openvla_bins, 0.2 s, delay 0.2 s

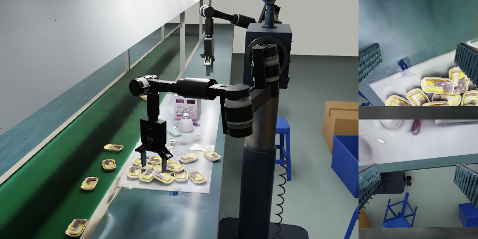R 174 -258 2278, 3 95 32, 24 -32 92, 84. L -99 195 1557, -1 94 33, -85 -18 50, 84. Base. Camera 851, 0 -94 -34

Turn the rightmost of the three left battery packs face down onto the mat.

128 128 128 128 128 128 255 128 128 128 128 128 128 255 133 123 125
